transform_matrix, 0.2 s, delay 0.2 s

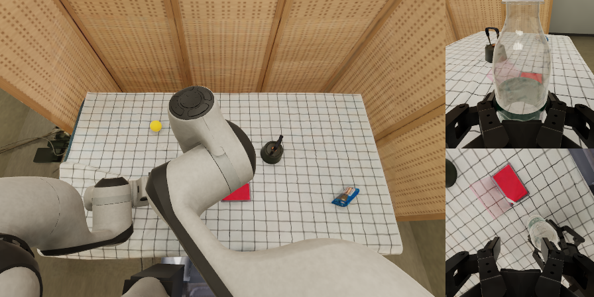R 408 50 276, 0 0 -100, -84 54 0, 55. L 378 107 108, 21 -92 -34, -98 -22 0, 57. Camera 230 -1 862, 38 1 -93, 4 -100 0
right matrix: -0.537 -0.843 -0.003 0.408 -0.843 0.537 -0.004 0.050 0.005 0.000 -1.000 0.276; gripper: 0.055
left matrix: 0.073 -0.975 0.209 0.378 -0.330 -0.222 -0.918 0.107 0.941 -0.002 -0.338 0.108; gripper: 0.057

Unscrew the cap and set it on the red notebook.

right matrix: -0.529 -0.849 -0.003 0.391 -0.849 0.529 -0.005 0.087 0.005 0.000 -1.000 0.275
left matrix: 0.073 -0.975 0.210 0.379 -0.334 -0.222 -0.916 0.108 0.940 -0.004 -0.342 0.103; gripper: 0.030
